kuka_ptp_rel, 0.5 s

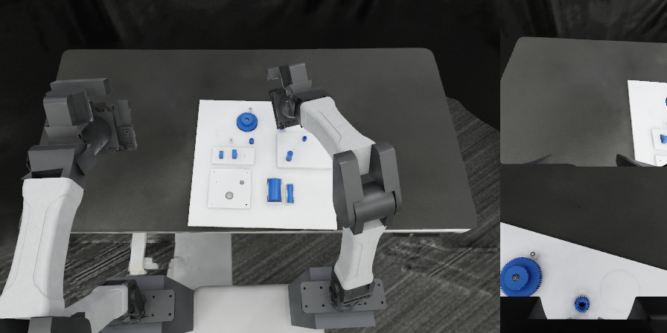R joints 13 114 85 -28 1 0, 453 -151 56, 52 10 -85, 21 -98 1, 30. L joints 0 73 72 -41 0 -1, 339 249 225, 74 0 -67, 1 -100 1, 74. Camera -39 -22 909, 39 -2 -92, -5 -100 1

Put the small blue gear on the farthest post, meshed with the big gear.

R: PTP_REL {A1 -0.37, A2 0.22, A3 0.44, A4 -0.33, A5 -0.20, A6 -0.40}
R: GRIP(30.3)
